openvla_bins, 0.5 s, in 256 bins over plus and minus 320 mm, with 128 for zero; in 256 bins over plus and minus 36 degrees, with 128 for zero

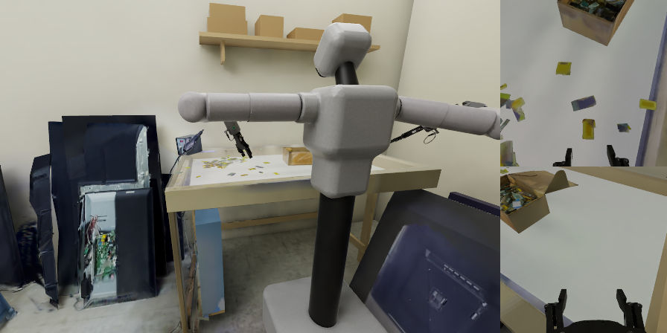R 798 -145 1143, -54 40 74, 74 -18 65, 70. L -19 -61 1072, 37 77 51, 59 23 -78, 53. Camera 314, 0 -96 -27

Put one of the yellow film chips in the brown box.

128 128 128 128 128 128 255 136 147 140 127 139 129 166
